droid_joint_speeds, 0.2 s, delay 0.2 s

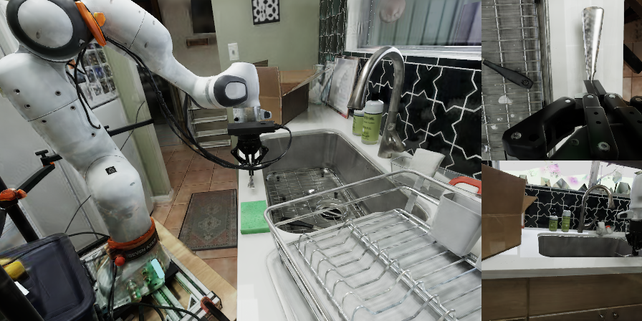R joints -8 -15 -5 -144 -11 122 -49, 383 -116 292, -16 -12 -98, -68 74 2, 5. Camera -113 -626 683, 60 67 -44, 70 -70 -11

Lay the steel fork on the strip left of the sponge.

[0.00, 0.05, -0.01, -0.03, 0.02, 0.07, -0.01, 1.00]
